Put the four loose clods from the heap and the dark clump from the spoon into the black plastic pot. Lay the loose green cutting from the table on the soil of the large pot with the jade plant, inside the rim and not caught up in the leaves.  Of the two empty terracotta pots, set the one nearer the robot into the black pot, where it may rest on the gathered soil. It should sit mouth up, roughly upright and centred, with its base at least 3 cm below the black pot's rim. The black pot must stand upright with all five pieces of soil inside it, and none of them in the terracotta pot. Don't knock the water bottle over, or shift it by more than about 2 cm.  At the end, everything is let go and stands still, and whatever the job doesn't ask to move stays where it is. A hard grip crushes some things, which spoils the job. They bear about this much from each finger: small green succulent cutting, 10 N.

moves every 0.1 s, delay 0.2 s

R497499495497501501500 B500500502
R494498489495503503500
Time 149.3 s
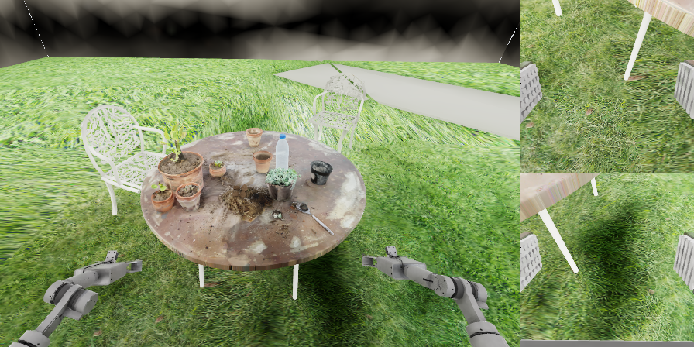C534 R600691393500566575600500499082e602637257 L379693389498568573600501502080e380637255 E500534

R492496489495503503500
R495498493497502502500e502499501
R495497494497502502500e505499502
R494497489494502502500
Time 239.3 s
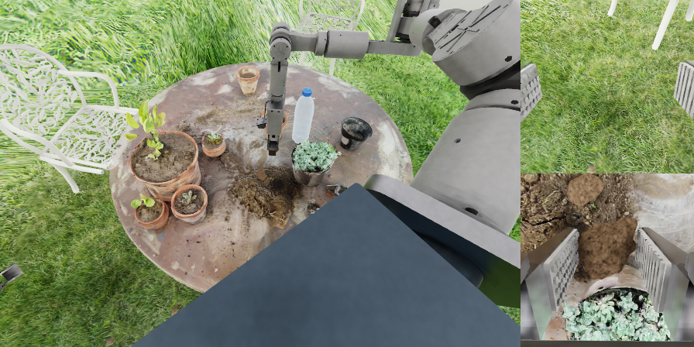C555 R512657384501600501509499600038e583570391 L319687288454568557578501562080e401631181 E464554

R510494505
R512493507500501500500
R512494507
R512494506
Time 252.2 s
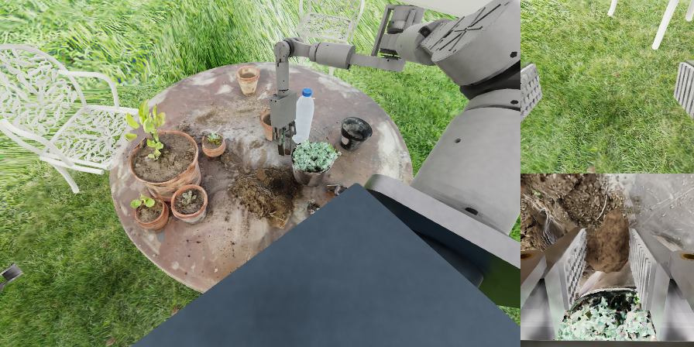C555 R523673395510594467565518574029e577578389 L319687288454568557578501562080e401631181 E464554

R500486502
R500485502
R500491501501500500500
R501491501
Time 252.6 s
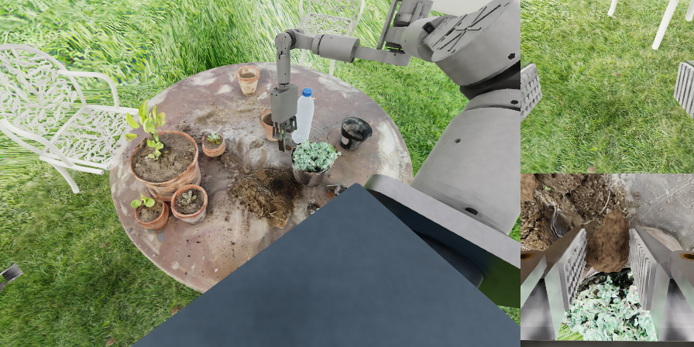C555 R523667395510594469564518575029e579575390 L319687288454568557578501562080e401631181 E464554

R502488501502500500500
R501486502e507497500
R501486502502500501500e507497500
R501486501
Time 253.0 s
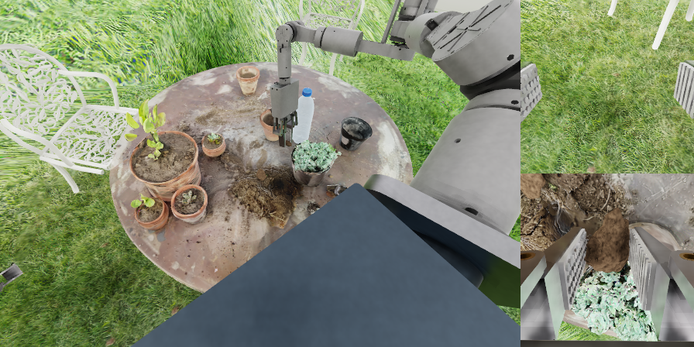C555 R523662395510595471564517575029e581572391 L319687288454568557578501562080e401631181 E464554

R503486501
R502486501501499500500
R501492501
R505493502502500501500
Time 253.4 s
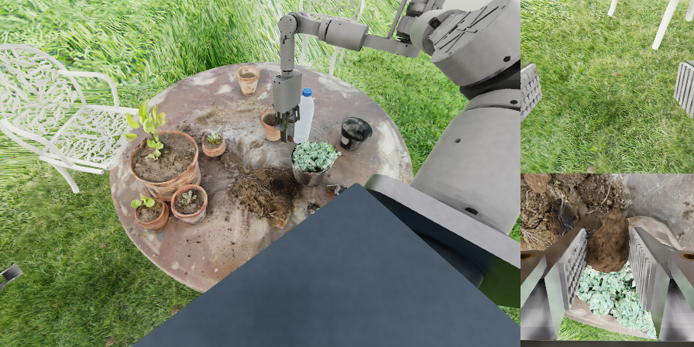C555 R524656395509596472564516575029e583570391 L319687288454568557578501562080e401631181 E464554

R509492504
R511491505502500500500
R510491504
R511490504502500500500
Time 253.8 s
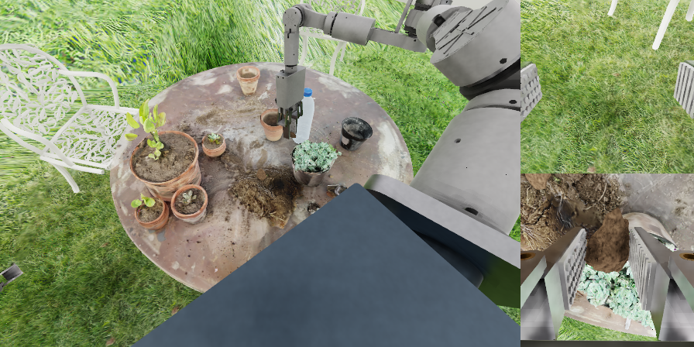C555 R526652397508596474564515576029e587567392 L319687288454568557578501562080e401631181 E464554

R511491505
R511491505502500501500
R512494505
R514496505502500500500
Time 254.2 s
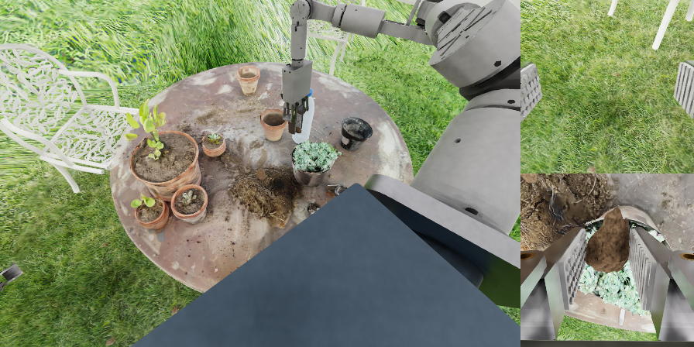C555 R530648398508597477564513576029e591563392 L319687288454568557578501562080e401631181 E464554

R514497505
R514497505501499500500
R514498506502499500500
R514498506
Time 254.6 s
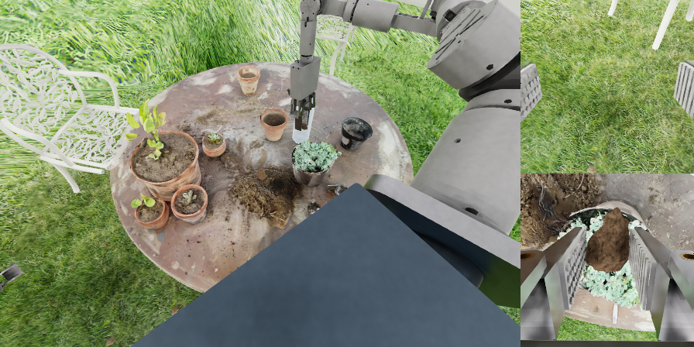C555 R536647401507597479564512576029e597559391 L319687288454568557579501562080e401631181 E464554

R514497505501500500500
R509498503
R509499503501500500500
R512500505
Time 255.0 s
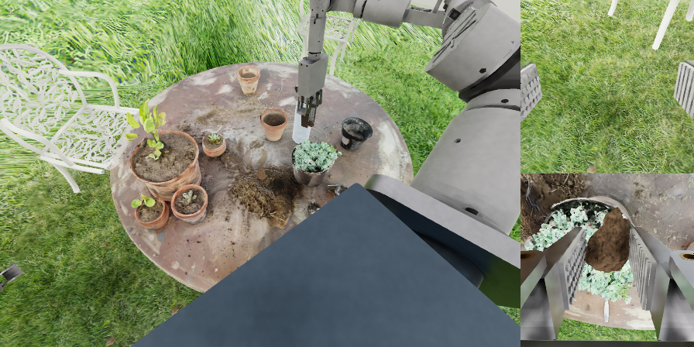C555 R541646403507598481563511577029e601555390 L319687288454568557579501562080e401631181 E464554

R515500506501500500500
R514500505502500501500
R514500505
R516500505e511495496
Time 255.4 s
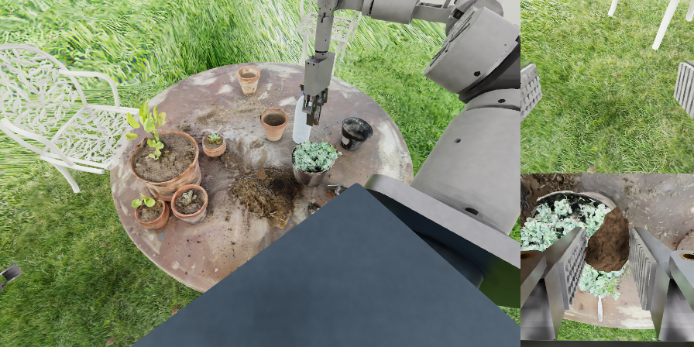C555 R545645405506598482563510577029e605552389 L319687288454568557579501562080e401631181 E464554

R515500505501500500500
R509501503
R509501503
R512501505502500500500
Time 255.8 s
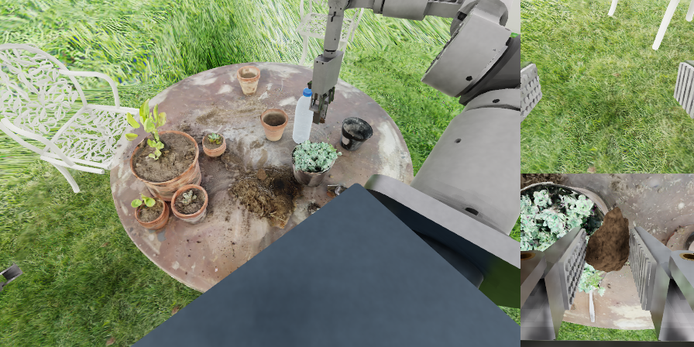C555 R551645407505599484563509577029e609549388 L319687288454568557579501562080e401631181 E464554

R514501505
R515501504
R515501505501500500500
R515502505
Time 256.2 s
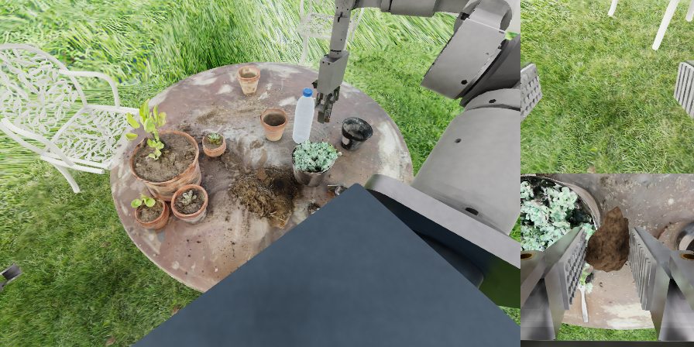C555 R555646409505599486563508577029e612545387 L319687288454568557579501562080e401631181 E464554

R516502505501500500500
R509501503
R510501503501500500500
R512502505
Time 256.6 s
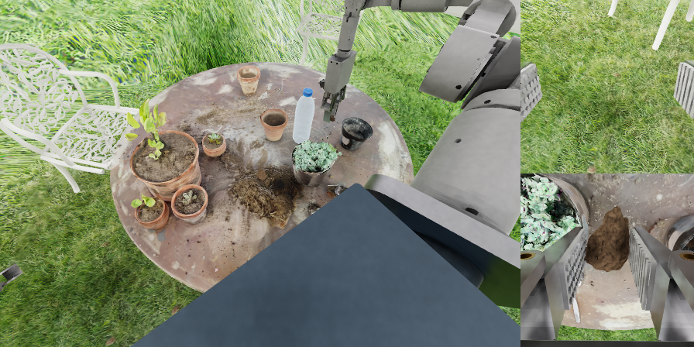C555 R560646411504599487563507577029e615541385 L319687288454568557579501562080e401631181 E464554

R516503505502500499500
R515503505
R515503504501499500500
R514503505
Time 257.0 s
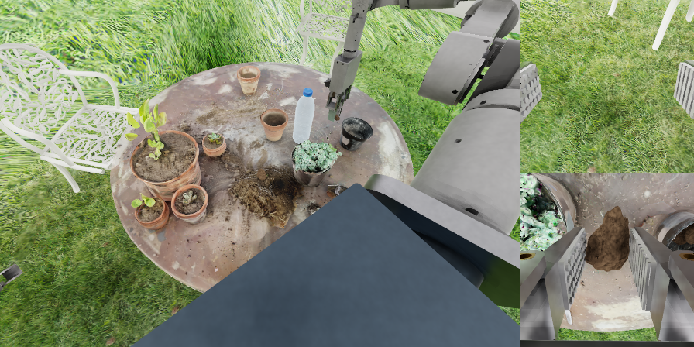C555 R565647413504599489563506578029e617537384 L319687288454568557579501562080e401631181 E464554

R515502504501500500500
R509501503
R512503502
R512504504501500500500
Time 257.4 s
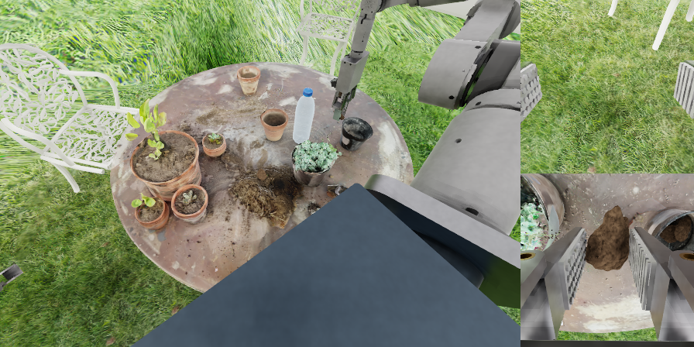C555 R570648416503600491562505578029e618531383 L319687288454568557579501562080e401631181 E464554

R514505505
R515505504501500499500
R513505505502500500500
R514504504
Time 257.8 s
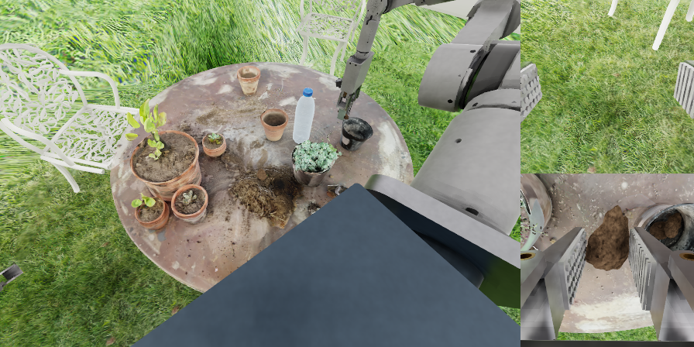C555 R574650418503600492562504578028e618528383 L319687288454568557579501562080e401631181 E464554

R515504504501500500508
R510503503
R510504502
R511505504501499500500
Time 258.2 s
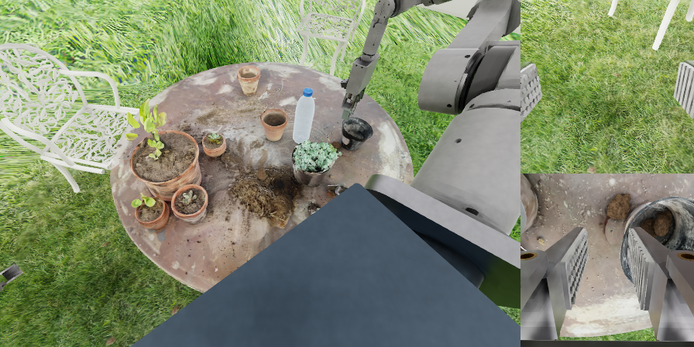C555 R579652419502600494562503578027e617524383 L319687288454568557579501562080e401631181 E464554

R512506505
R513506504501500500500
R512506504
R513505503501500500500
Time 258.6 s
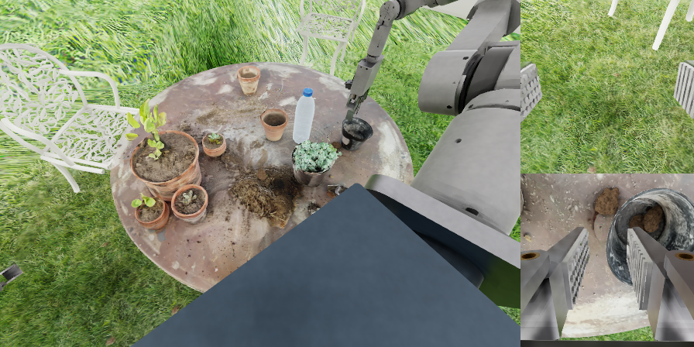C555 R583654421502600496562503579026e617524383 L319687288454568557579501562080e401631181 E464554

R511505504
R510504502
R507504502501500500500
R507505503501500500508
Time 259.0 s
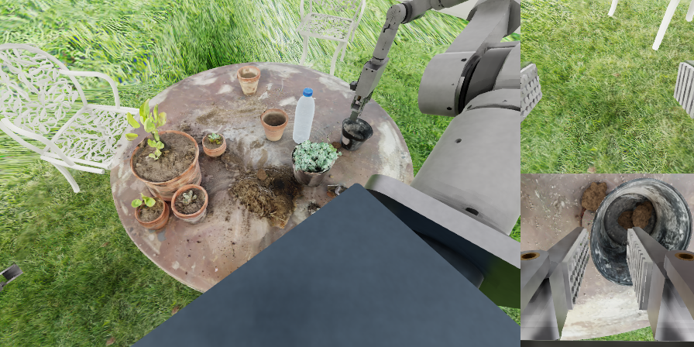C555 R588656423501600497561502579026e617523382 L319687288454568557579501562080e401631181 E464554

R507505502
R505504502
R505504501501500500500
R505503502
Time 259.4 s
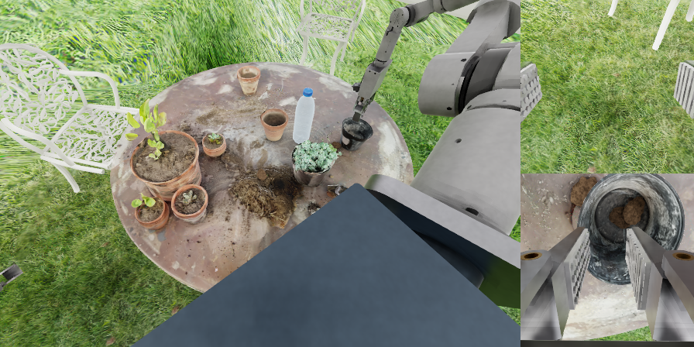C555 R590658424501600498562501579025e618525382 L319687288454568557579501562080e401631181 E464554

R505503501
R504503501
R503502501
R503502501501500500508
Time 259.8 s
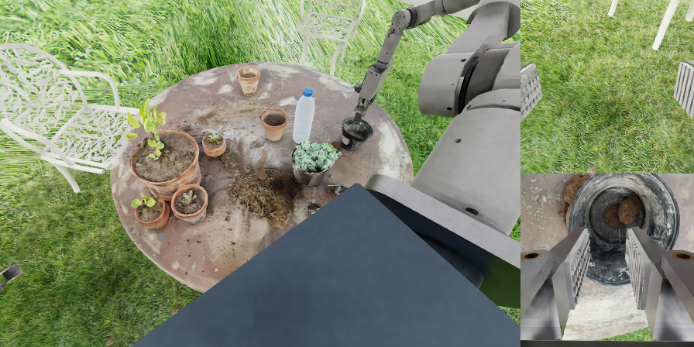C555 R592659425501600499562500579025e619525382 L319687288454568557579501562080e401631181 E464554

R503502501
R504502500
R503502501
R503502501
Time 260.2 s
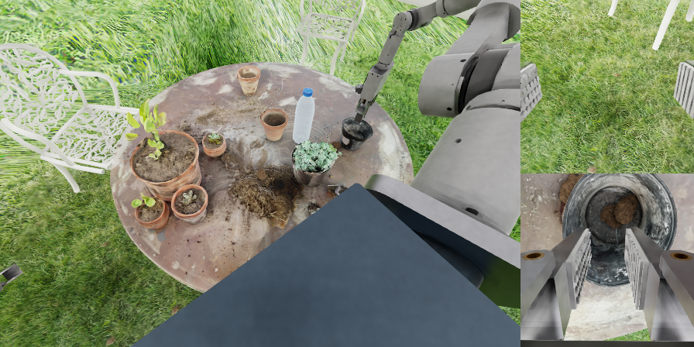C555 R593660426501600500562500579023e619526382 L319687288454568557579501562080e401631181 E464554

R503503501
R503503501
R503502501501499501500
R503502502501499501508
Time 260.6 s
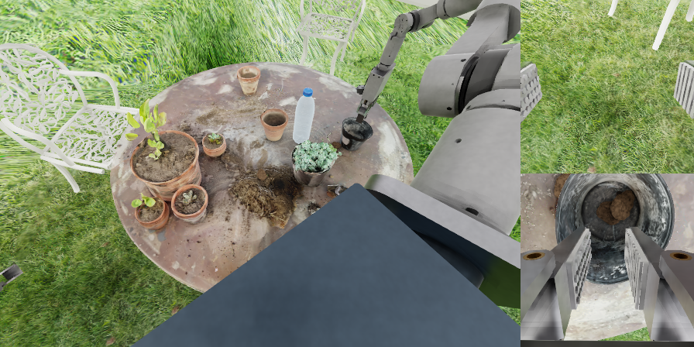C555 R595661426501600499562500578023e620527381 L319687288454568557579501562080e401631181 E464554

R504501500
hold
hold
hold
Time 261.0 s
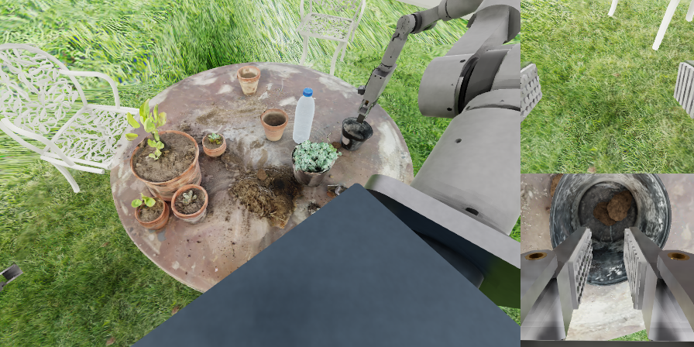C555 R596662427500600500561500579022e620527381 L319687288454568557579501562080e401631181 E464554

hold
R494501498500496498530
R489502497500492497530
R486501498501492499523
R487501497501492499506
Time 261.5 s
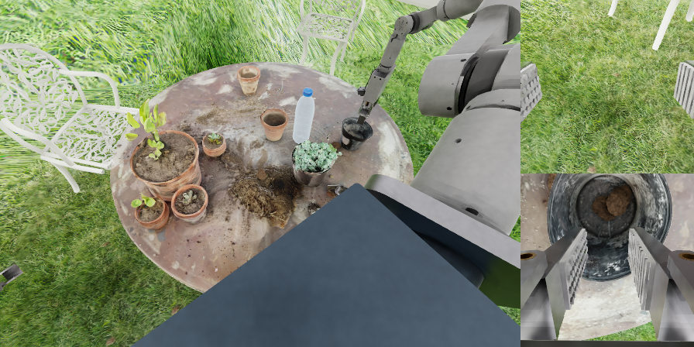C555 R596662426503600500558498582037e620528381 L319687288454568557579501562080e401631181 E464554

R487501496500491497500
R484501497500491497500
R485501498501493499500
R486502497501492499500
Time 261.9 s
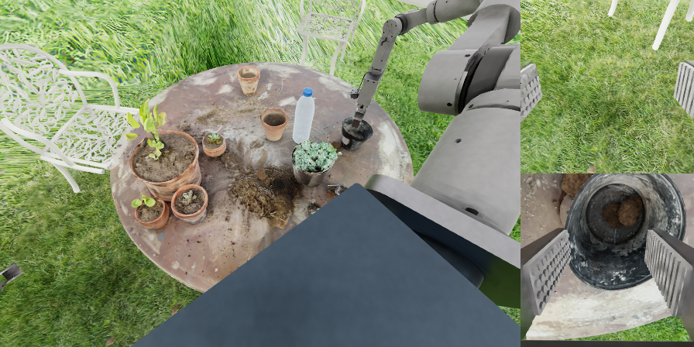C555 R591662424507600501546495588050e621532381 L319687288454568557579501562080e401631181 E464554

R487502496500491497500
R484501496500491497500
R485501497500492498500
R486502497500492498500
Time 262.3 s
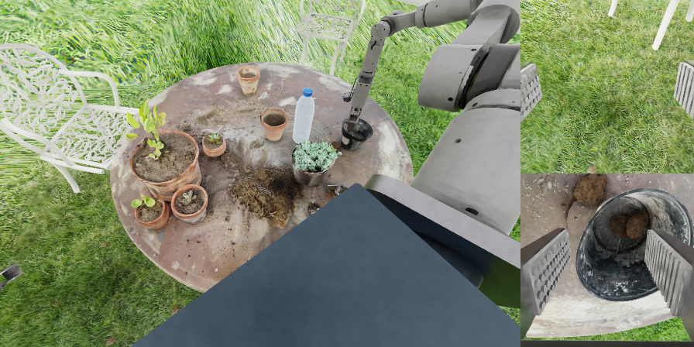C555 R586663423511599503535493594050e621537382 L319687288454568557579501562080e401631181 E464554

R486503497500491498500
R484503496500490498500
R488503497500492498500
R490506498499493498500
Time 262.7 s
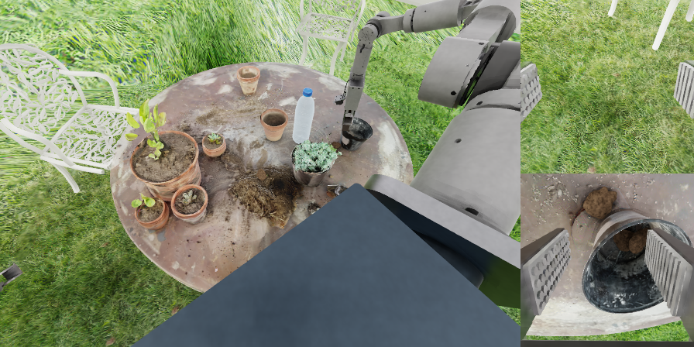C555 R580664421514599505522492597050e619543383 L319687288454568557579501562080e401631181 E464554

R492508498499492497500
R491508498499492498500
R492508498499493498500
R495505498500495499500
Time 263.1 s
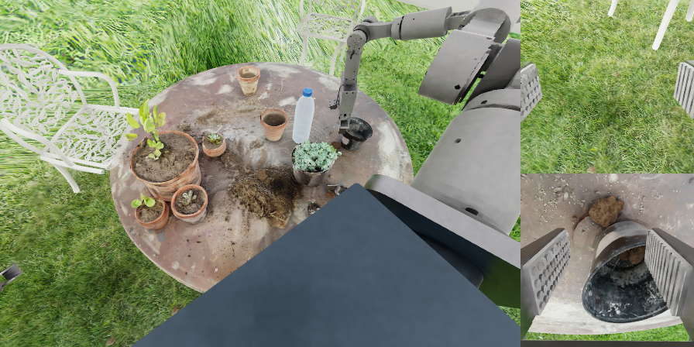C555 R577666420517598506510492599050e617549383 L319687288454568557579501562080e401631181 E464554

R497505499500497499500
R500507500500497499500
R499507500500497499500
R501506500
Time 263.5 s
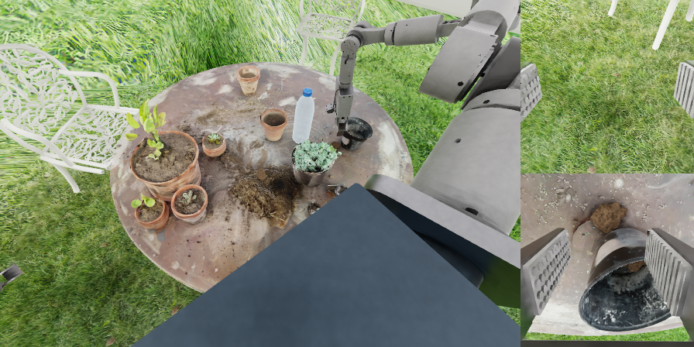C555 R575669420519598507502492600050e616553384 L319687288454568557579501562080e401631181 E464554

R500506500499498500500
R500505500
R500505500500498499500
R500505500
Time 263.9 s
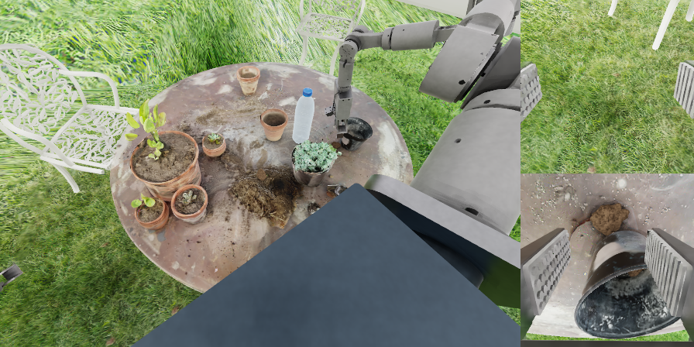C555 R576672420520598507500493600050e615556384 L319687288454568557579501562080e401631181 E464554

R500504500500499500500
R500503500500498500500
R500504500
R501504500499499499500
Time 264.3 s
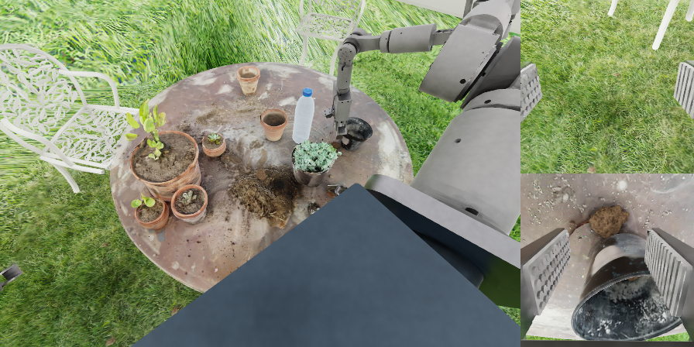C555 R575673420521598508497493600050e615557384 L319687288454568557579501562080e401631181 E464554

R501504500499498499500
R499504500
R500504499500499499500
R500504500
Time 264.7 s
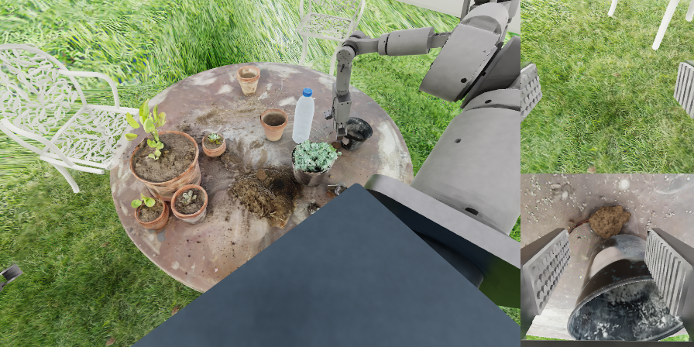C555 R576675420521597507495494600050e614559383 L319687288454568557579501562080e401631181 E464554

R500504500500499500500
hold
hold
hold
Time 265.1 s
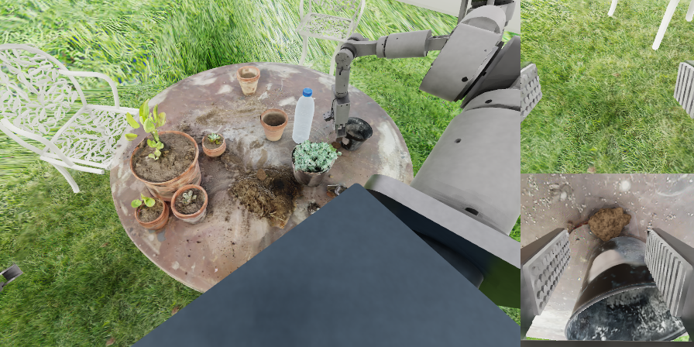C555 R576676420522597508493493600050e614560383 L319687288454568557579501562080e401631181 E464554

hold
R500505501499495499506
R500510502498491499506
R500513501497490500505
R500514501497489500500
R501513501498490499500
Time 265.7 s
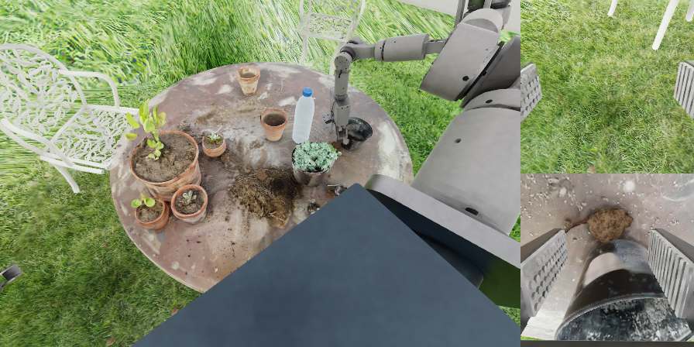C555 R576679421522597508484496599054e613562383 L319687288454568557579501562080e401631181 E464554

R501512501499494500500
R501511500
R502510500499499500500
R502509500
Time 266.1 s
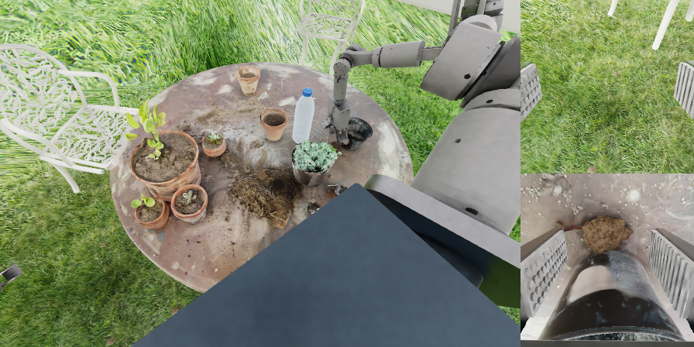C555 R577684421522597508472498596055e612566382 L319687288454568557579501562080e401631181 E464554

R501509500500499500500
R501508501500498500500
R501507500
R501506500
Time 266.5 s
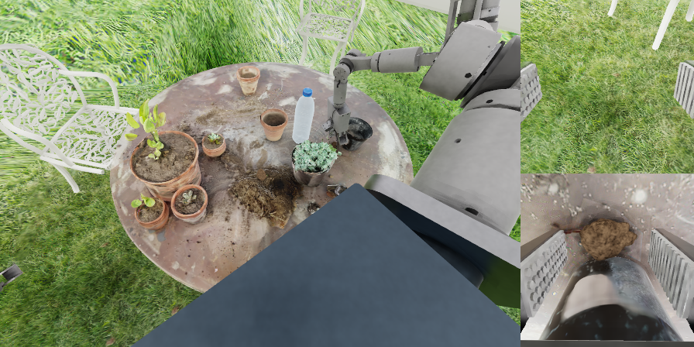C555 R578688421522597508471499596055e612569382 L319687288454568557579501562080e401631181 E464554

R500505500499499500500
R500505501
R500503501
R501503500
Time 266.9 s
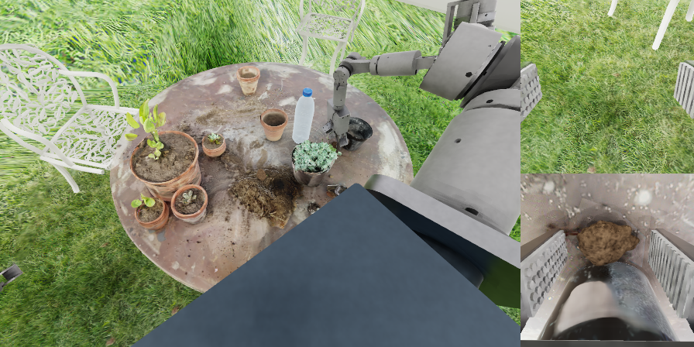C555 R578691422522597507469500595055e611571381 L319687288454568557579501562080e401631181 E464554

R501503500
R500504500
R500504500
R501504500
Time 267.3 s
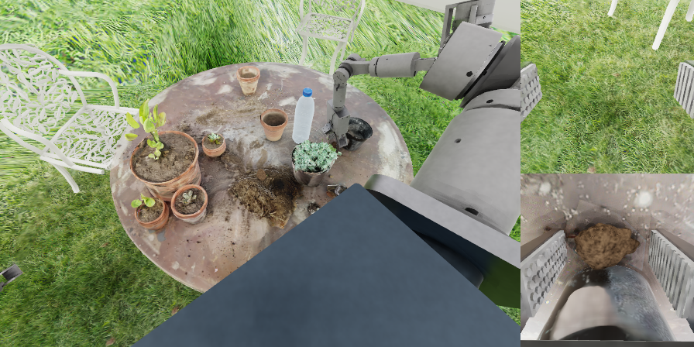C555 R578692422522597507469500595055e611572381 L319687288454568557579501562080e401631181 E464554

R501504500
R501504500
R501504500
R500504500
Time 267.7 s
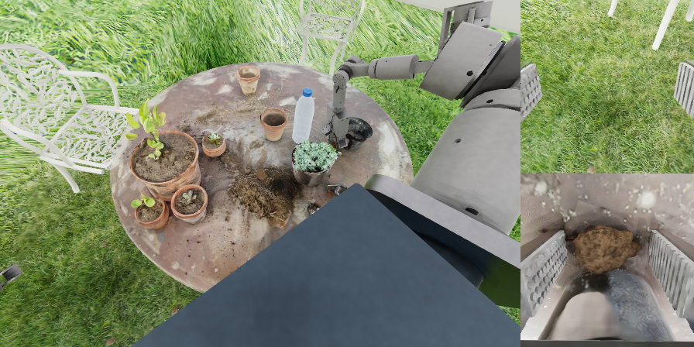C555 R579694422522597507469500595055e610573381 L319687288454568557579501562080e401631181 E464554

R500504500
R501503500
R500501501500499500495
R500501501500499500495
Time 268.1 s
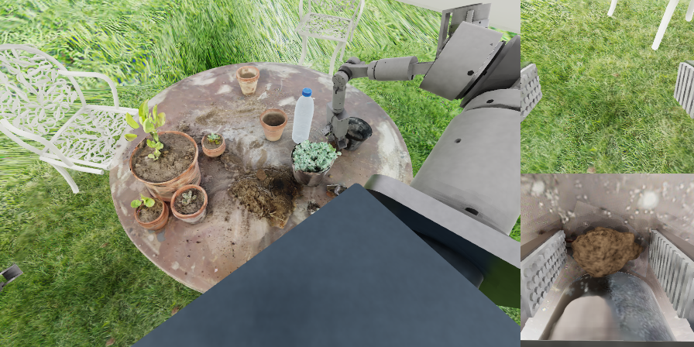C555 R578695422522597507469500595055e610574381 L319687288454568557579501562080e401631181 E464554

R500501500501500500495
R501502499500500500495e501503498
R500499499500501500495
R500500499500501500495
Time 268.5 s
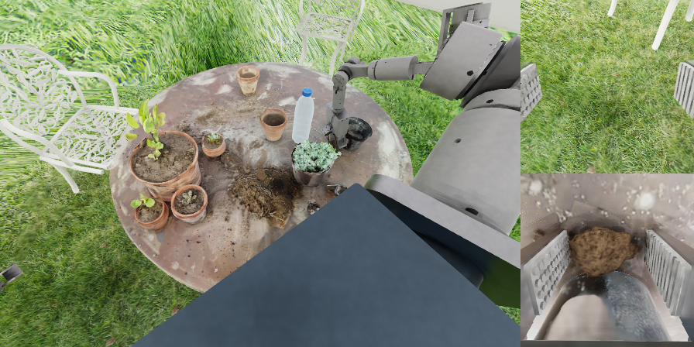C555 R578694422522597508468500595050e610573381 L319687288454568557579501562080e401631181 E464554

R500501499500500500495
R500501500500500500495
R500501500500500500495
R502501499500500499495
